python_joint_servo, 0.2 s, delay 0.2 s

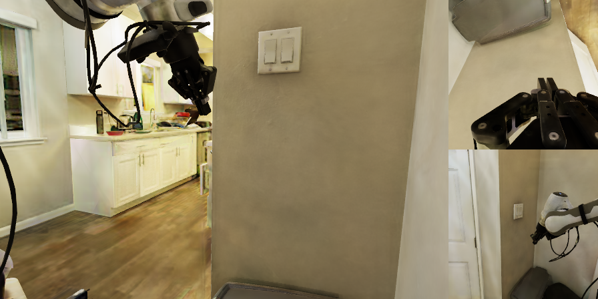R joints 1 -40 5 -156 -2 144 5, 443 39 347, 47 -3 -88, -4 100 -6, 5. Camera 51 -382 322, 73 67 -12, 68 -74 0
arm.servo_j([0.015, -0.705, 0.095, -2.725, -0.037, 2.513, 0.090])
arm.gripper.move(0.005)

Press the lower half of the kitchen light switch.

arm.servo_j([0.223, -0.619, -0.215, -2.647, 0.062, 2.849, -0.240])
arm.gripper.move(0.000)
